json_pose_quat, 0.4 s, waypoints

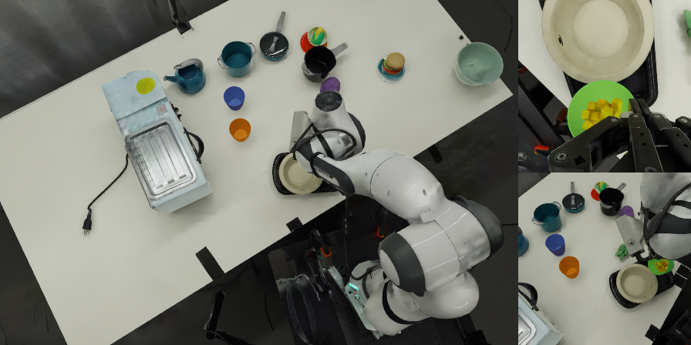R 448 26 135, -16 -8 -98, 89 -43 -11, 4. Camera 182 340 1389, 21 -7 -98, -30 -96 0
{"arm": {"position": [0.448, 0.026, 0.135], "rotation": [0.009, -0.842, -0.532, 0.092], "gripper": 0.004}}

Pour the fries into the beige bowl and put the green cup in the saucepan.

{"arm": {"position": [0.447, 0.027, 0.136], "rotation": [0.007, -0.841, -0.532, 0.094], "gripper": 0.000}}
